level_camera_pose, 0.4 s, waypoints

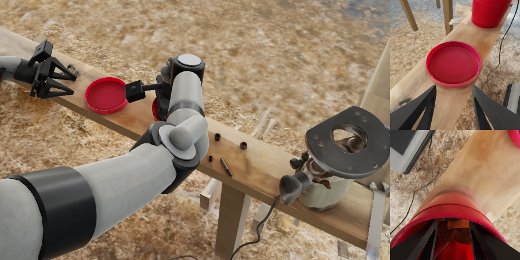R -67 860 656, -18 98 -3, -16 0 99, 42. L -325 862 758, 88 47 2, 3 -1 -100, 47. Camera 921, 0 82 58, 100 0 0
R483715414482598497484500599042 L419716440588547502503499400047

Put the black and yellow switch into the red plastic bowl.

R483711414482598497484500599043 L419716440588547502503499400049
